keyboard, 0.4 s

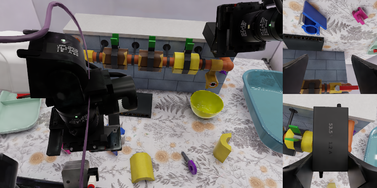R 225 242 444, -10 49 87, 99 -3 13, 59. L -108 377 281, -5 97 25, -99 -2 -14, 86. Camera 519, 3 69 72, 100 -4 0

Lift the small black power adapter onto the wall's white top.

R> a1 r8 w1 i1 x41
